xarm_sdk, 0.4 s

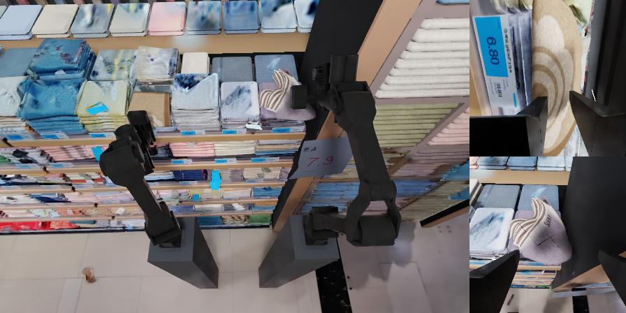R 348 -223 286, 76 1 -65, 3 -100 2, 86. L 404 342 85, 96 3 -28, 28 2 96, 23. Camera -197 27 872, 50 -1 -87, -2 -100 0
right.set_servo_cartesian([348.1, -222.5, 285.5, 178.4, -49.3, 2.9])
right.set_gripper_position(846)
left.set_servo_cartesian([403.6, 342.0, 85.2, 106.3, 0.5, 92.1])
left.set_gripper_position(222)

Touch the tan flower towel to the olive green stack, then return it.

right.set_servo_cartesian([348.2, -222.5, 285.7, 178.5, -49.4, 2.8])
left.set_servo_cartesian([403.8, 342.1, 87.8, 105.9, 0.3, 92.1])
left.set_gripper_position(102)
